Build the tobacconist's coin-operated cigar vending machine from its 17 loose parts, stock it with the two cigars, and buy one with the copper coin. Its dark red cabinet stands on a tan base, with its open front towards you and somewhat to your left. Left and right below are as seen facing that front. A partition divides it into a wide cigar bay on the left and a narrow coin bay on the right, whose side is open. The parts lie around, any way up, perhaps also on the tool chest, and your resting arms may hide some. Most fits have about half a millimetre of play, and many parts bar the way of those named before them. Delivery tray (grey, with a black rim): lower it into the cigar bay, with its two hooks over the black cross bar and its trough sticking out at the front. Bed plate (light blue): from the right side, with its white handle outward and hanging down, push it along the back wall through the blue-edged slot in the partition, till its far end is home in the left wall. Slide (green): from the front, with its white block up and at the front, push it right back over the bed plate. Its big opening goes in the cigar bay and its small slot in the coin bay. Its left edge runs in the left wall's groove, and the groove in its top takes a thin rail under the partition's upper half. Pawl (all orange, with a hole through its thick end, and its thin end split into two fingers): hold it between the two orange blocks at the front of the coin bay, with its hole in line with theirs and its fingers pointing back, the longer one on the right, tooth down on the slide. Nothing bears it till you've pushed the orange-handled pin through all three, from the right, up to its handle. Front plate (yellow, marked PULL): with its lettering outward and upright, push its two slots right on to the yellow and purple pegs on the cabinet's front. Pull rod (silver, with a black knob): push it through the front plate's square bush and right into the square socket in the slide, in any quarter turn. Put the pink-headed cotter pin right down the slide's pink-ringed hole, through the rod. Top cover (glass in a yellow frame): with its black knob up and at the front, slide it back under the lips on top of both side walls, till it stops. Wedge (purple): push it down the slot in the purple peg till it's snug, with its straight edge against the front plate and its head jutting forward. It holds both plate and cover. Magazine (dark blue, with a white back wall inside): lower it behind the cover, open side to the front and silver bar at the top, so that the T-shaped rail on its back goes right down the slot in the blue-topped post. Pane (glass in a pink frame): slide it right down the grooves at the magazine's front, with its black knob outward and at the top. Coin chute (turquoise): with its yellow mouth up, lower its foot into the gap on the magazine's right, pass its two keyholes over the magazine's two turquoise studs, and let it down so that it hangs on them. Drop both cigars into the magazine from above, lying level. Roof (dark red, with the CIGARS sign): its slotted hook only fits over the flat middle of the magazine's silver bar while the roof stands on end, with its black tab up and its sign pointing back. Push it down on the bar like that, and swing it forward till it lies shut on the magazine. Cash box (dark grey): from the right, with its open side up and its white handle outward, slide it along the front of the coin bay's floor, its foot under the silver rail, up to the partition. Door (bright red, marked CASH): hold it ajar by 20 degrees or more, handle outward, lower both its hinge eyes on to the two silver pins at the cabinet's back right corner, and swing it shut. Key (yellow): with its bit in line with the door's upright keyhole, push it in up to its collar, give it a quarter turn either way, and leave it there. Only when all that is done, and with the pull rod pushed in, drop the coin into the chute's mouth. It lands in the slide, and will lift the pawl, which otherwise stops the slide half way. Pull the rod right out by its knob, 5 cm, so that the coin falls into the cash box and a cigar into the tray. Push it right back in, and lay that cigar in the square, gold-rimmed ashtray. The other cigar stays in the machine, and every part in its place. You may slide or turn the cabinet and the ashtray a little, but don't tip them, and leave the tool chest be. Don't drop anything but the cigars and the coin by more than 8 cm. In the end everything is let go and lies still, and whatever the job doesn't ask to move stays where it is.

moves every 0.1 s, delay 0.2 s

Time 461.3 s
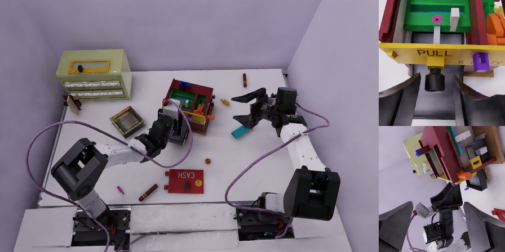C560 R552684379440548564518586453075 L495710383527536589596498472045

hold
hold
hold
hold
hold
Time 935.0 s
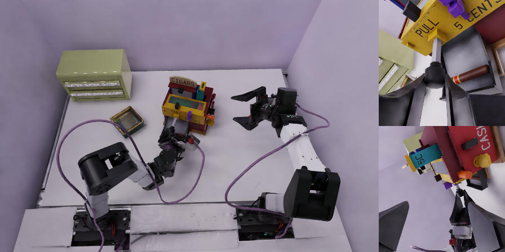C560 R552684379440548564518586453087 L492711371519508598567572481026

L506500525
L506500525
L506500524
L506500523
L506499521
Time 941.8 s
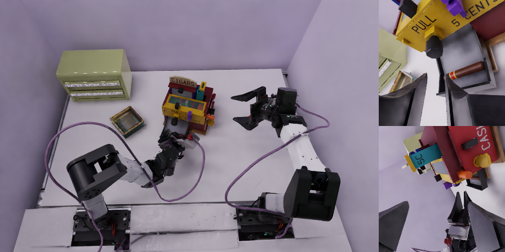C560 R552684379440548564518586453087 L491712369519517597571565475026

L489500498494493494500
L490499498494493494500
L490497499494493493500
L491496500494493493500
L491495501494492493500
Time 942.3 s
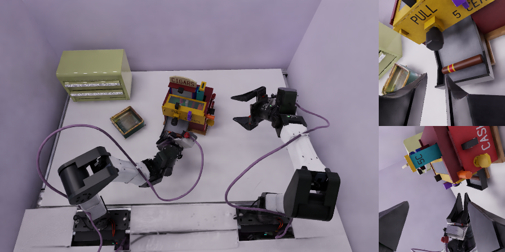C560 R552684379440548564518586453087 L489713367517524596574561472026

L492494501494492492500
L492494502494492492500
L490494502494492491500
L490494503494491491500
L489494503494491491500
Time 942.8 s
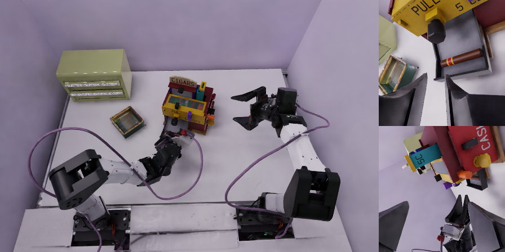C560 R552684379440548564518586453087 L488713365514530594578555471026

L490494503493491491500
L490494503492491490500
L490494503492491490500
L489494503492491490500
L489495502491491490500
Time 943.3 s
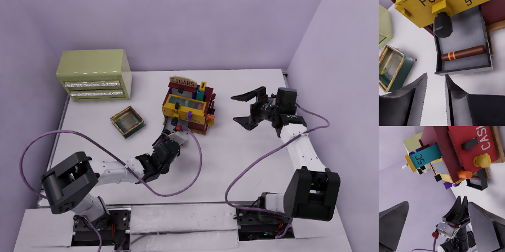C560 R552684379440548564518586453087 L485712365510537592584546472026

L489495502491491490500
L489495502491490489500
L489495502490490489500
L489495502490490489500
L489495503489489488500
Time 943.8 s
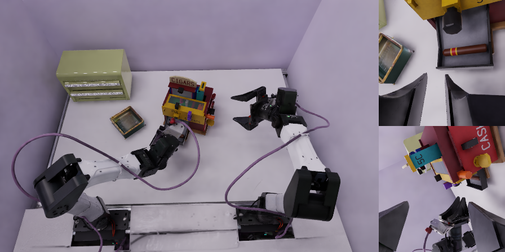C560 R552684379440548564518586453087 L482711364508545589590535474026

L489495503489488488500
L488496503488487488500
L488496502488487487500
L488497502487486487500
L488497502487485486500
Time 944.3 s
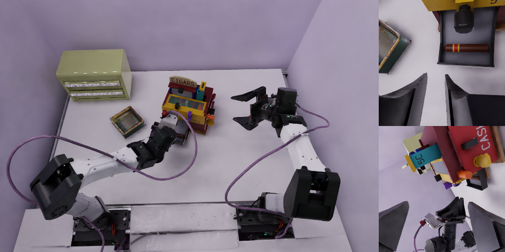C560 R552684379440548564518586453087 L480711365505555584595523480026

L489496503487484486500
L489497503486483486500
L489499502485482486500
L490502502484482486500
L490507502483481486500
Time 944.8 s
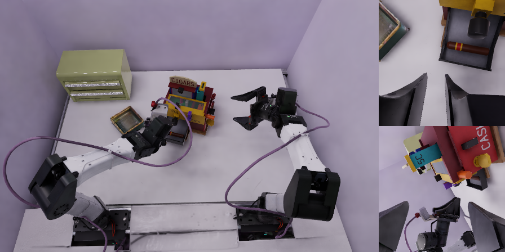C560 R552684379440548564518586453087 L477709366502566575600503494026

L490509501482480487500
L491508502481479486500
L492507502481479486500
L492506503481478485500
L493507502481477486500
